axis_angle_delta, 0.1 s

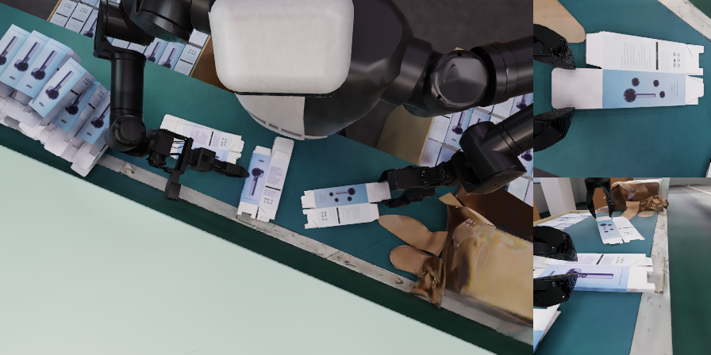R 171 -70 45, -14 83 -54, 9 -53 -84, 16. L 57 331 27, 16 -31 -94, -88 -47 1, 51. Camera 322 58 1015, -17 -6 -98, -38 93 0

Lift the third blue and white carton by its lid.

right position: -0.5 3.5 0.4; rotation: 0.71 -0.13 0.69 3.0; gripper: 2.2
left position: 3.4 1.0 0.1; rotation: 0.01 -0.04 -1.00 17.5; gripper: 4.6
